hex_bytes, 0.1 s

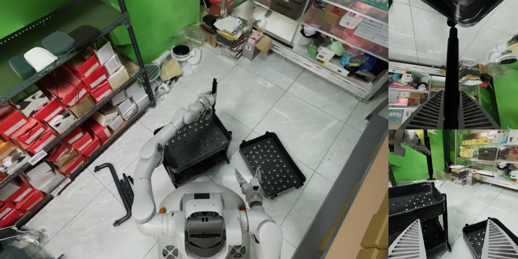R 274 1257 484, -1 38 93, 100 0 1, 119. L 96 1157 980, 38 47 80, -90 1 43, 25. Camera 1786, -2 85 52, 100 3 0

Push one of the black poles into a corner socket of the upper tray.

8008008008008008000118087FE802800800800FFF
